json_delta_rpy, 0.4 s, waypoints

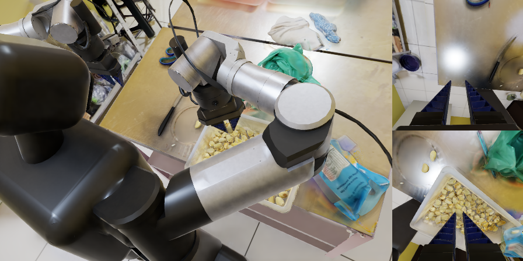R 298 -144 102, 0 0 -100, 67 -74 0, 17. L 301 295 129, 0 1 -100, 17 -99 -1, 37. Camera 29 -436 814, 27 46 -85, 48 -83 -29

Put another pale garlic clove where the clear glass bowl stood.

{"right": {"position": {"x": 43.2, "y": 149.8, "z": 2.3}, "grip": 0.00}, "left": {"position": {"x": 0.0, "y": 0.1, "z": 0.0}, "grip": 0.37}}
